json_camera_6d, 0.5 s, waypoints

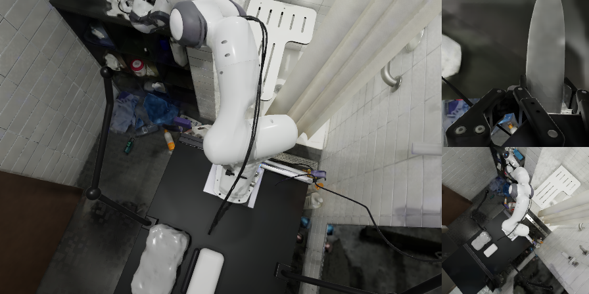R -291 -636 1100, 17 -18 97, 92 37 -10, 41. Camera 1390, 0 -30 -95
{"arm": {"position": [-0.291, -0.636, 1.100], "rotation": [0.339, -0.912, -0.230, 0.925, 0.368, -0.098], "gripper": 0.041}}

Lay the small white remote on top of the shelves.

{"arm": {"position": [-0.310, -0.643, 1.103], "rotation": [0.268, -0.936, -0.227, 0.952, 0.294, -0.089], "gripper": 0.001}}
